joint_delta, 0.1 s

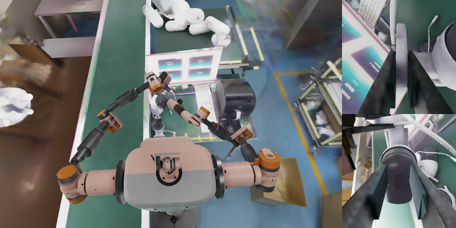R joints 144 -85 -135 -110 18 85 96, 501 -17 308, 77 43 -48, -17 -59 -79, 24. L joints -151 -100 150 -75 -35 87 69, 617 -4 306, 39 -27 -88, -60 65 -46, 8. Camera -160 -15 1309, 50 0 -87, -5 -100 -3

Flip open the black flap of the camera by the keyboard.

R500498498505497495500499 L500500500500500500500492
